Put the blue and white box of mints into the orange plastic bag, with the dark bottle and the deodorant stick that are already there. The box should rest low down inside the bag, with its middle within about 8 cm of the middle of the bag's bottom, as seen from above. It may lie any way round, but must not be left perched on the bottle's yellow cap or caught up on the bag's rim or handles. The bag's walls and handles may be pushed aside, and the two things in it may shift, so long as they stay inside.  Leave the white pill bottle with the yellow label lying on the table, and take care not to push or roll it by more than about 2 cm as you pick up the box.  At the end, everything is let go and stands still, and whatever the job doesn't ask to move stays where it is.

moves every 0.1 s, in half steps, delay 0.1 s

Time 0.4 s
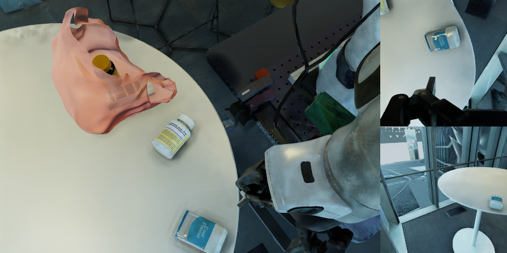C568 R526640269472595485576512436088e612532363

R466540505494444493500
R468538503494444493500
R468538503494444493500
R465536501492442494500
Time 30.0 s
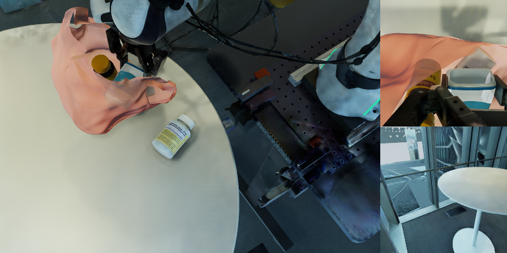C568 R469686359485596476586501448061e555539357

R500500500502500499507
hold
hold
hold
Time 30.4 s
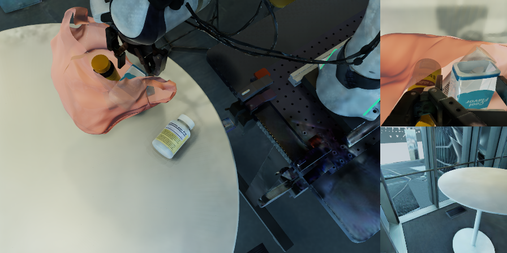C568 R469686359485596476586501448071e555539357

hold
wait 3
R507466509
R514434515
R520402519
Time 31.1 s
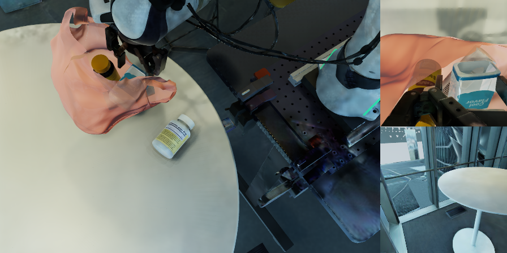C568 R469685360485596478586501449071e557539357

R530378519
R542368517494502502500
R550366517494502500500
R556370514494500500517
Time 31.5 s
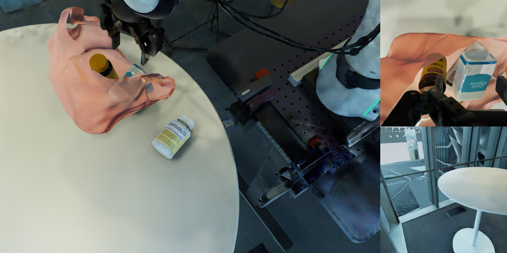C568 R468671365485597479586502448071e567534359

R556374514494500500517
R548412507496500499515
R541448505496500499505
R534478501
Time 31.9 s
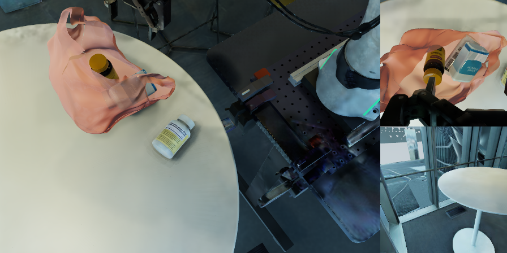C568 R472654367484596478586503448088e582531362

R529496500
R525502501
R523500502
R519496501
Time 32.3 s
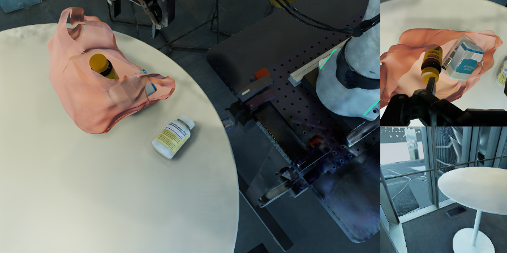C568 R474654367484596477586502448088e585530362

R513492501
R508492500
R504494499
hold
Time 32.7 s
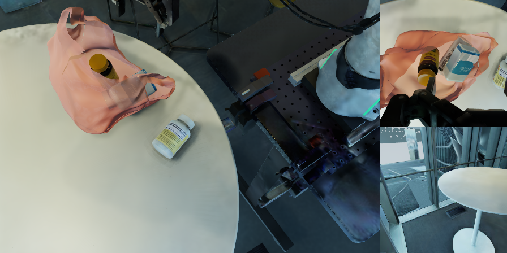C568 R476653367485596477586501448088e586530362

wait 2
R496504501
R496502501
R496502501
R496502501
R496502501
R496502501
R496502501
R496502501
R496502501
R496502501
R496502501
R496502501
R496500501
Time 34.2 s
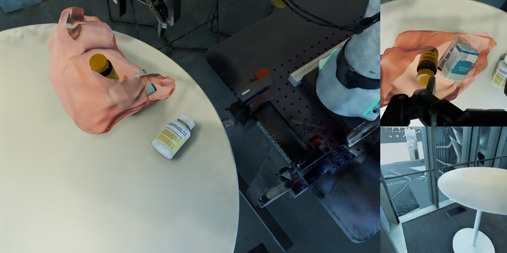C568 R476653367485596476586501448088e587530362

R496500501
R496498501
hold
hold
hold
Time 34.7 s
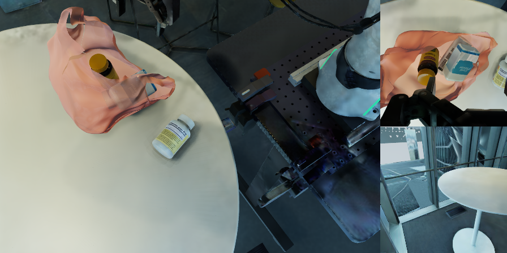C568 R476653367485596477586501448088e586530362

hold
hold
hold
hold
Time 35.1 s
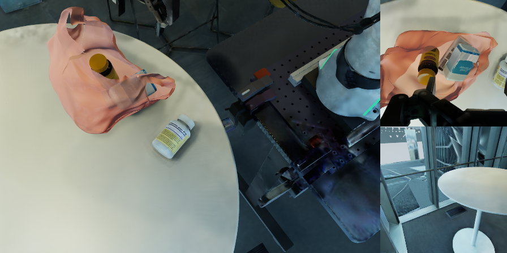C568 R475653367485596477586501448088e586530362

hold
hold
hold
hold
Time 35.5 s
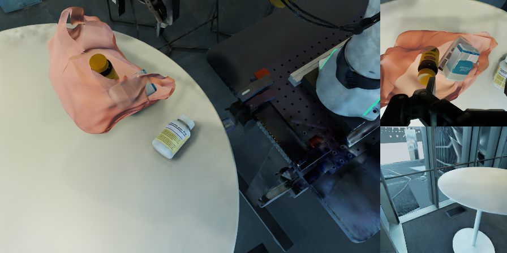C568 R475653367485596477586501448088e586530362

hold
hold
hold
hold
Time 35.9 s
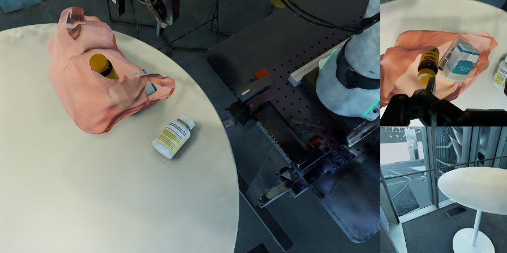C568 R475653367485596477586501448088e586530362

done
